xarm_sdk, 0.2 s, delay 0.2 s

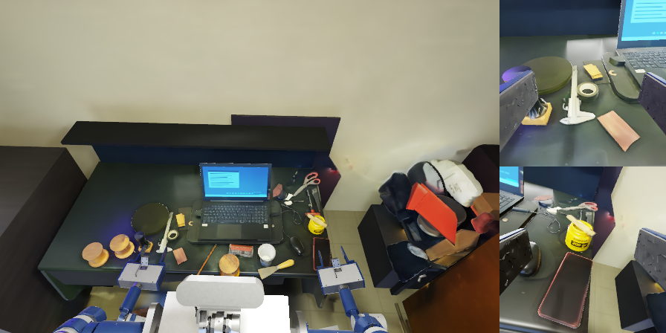R 393 -387 188, 94 2 -34, 11 -96 26, 86. L 385 361 165, 95 -3 -30, -4 -100 -2, 86. Camera -116 -52 1245, 68 2 -73, 3 -100 1
right.set_servo_cartesian([393.2, -387.1, 188.1, 142.4, -64.5, 41.5])
right.set_gripper_position(850)
left.set_servo_cartesian([385.3, 360.7, 165.5, -175.4, -72.6, -6.6])
left.set_gripper_position(850)

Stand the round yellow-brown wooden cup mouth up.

right.set_servo_cartesian([394.2, -387.1, 190.2, 142.3, -64.6, 41.6])
left.set_servo_cartesian([352.6, 255.8, 117.7, -182.2, -78.4, -6.5])
